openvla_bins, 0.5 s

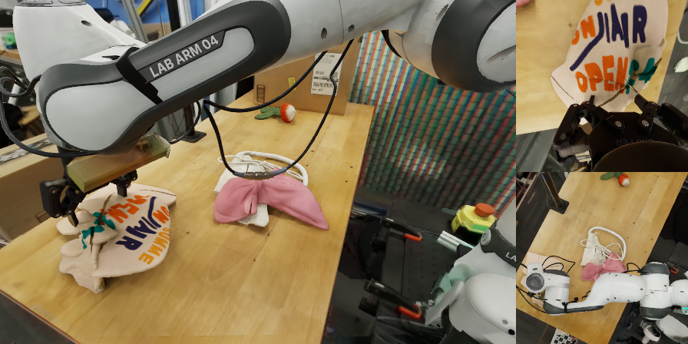R -305 74 492, -21 80 57, -58 36 -73, 84. Camera 406, 2 -82 -57

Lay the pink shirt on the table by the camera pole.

170 85 109 133 96 95 194
